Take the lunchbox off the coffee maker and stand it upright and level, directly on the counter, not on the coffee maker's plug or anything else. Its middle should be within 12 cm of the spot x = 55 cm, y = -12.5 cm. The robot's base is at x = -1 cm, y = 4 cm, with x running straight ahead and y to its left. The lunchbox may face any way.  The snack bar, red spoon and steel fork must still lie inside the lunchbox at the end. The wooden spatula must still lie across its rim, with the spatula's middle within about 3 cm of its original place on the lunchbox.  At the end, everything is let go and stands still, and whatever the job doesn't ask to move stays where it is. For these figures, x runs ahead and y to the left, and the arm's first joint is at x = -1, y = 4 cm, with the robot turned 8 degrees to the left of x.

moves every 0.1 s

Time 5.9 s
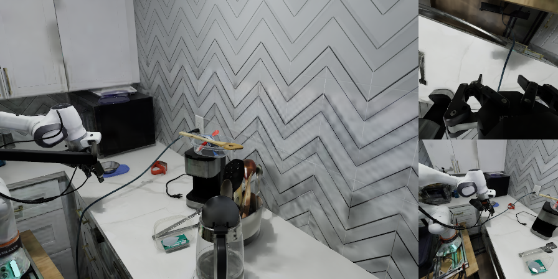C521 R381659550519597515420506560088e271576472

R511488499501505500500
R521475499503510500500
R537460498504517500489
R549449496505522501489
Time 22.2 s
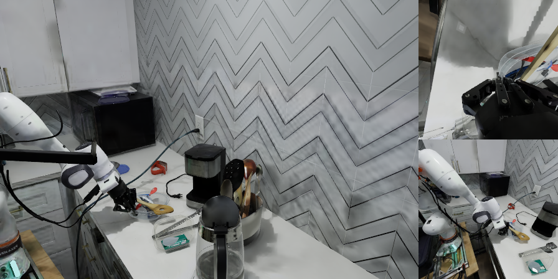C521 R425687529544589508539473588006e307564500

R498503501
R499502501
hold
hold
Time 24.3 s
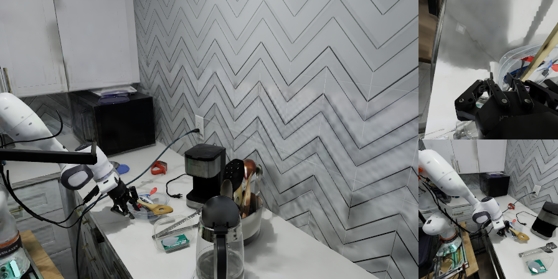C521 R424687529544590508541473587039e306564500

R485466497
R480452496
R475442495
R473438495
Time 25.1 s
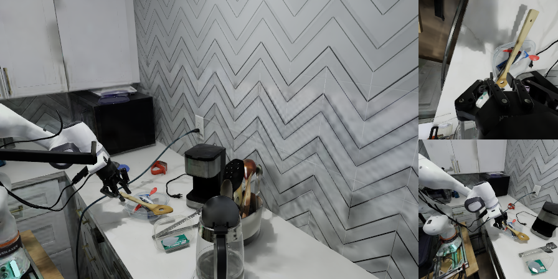C521 R417665527544589508540472587039e283567491

R494504499
R495503500
R497502500
R498499500
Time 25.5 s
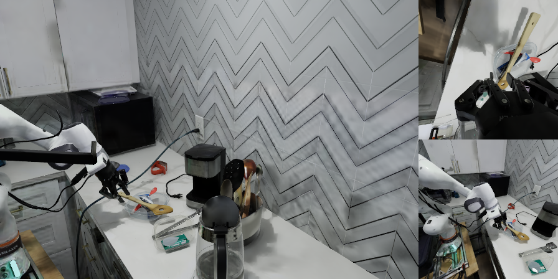C521 R416667528543590508540473587039e283567491

hold
R500498499
R501499498
R501499498
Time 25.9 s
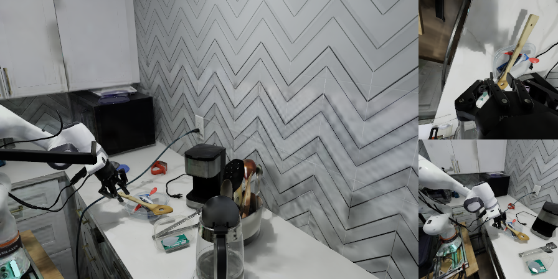C521 R415666528544590508540472587039e282567491

R502500498
R502500498
R502500499
hold
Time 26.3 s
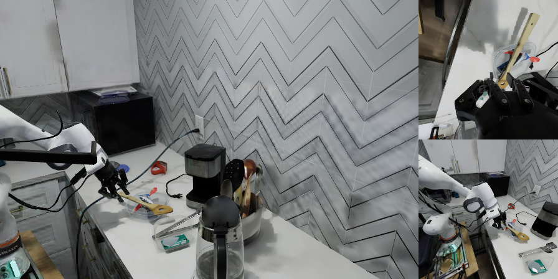C521 R416666527544589508540472587039e282568491

hold
hold
hold
hold
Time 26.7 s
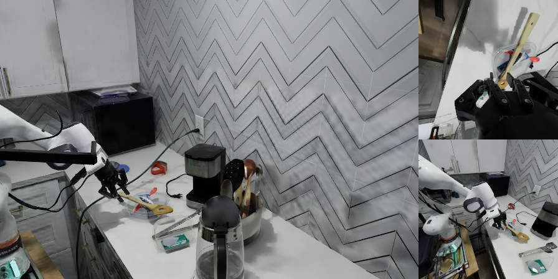C521 R416666527544589508540472587039e282568491

hold
hold
hold
hold
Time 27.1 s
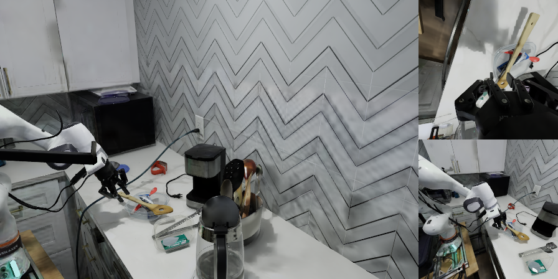C521 R416666527544589508540472587039e282567491

hold
hold
hold
hold
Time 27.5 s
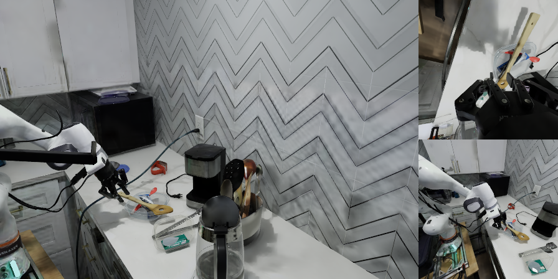C521 R416666527544589508540472587039e282567491

done
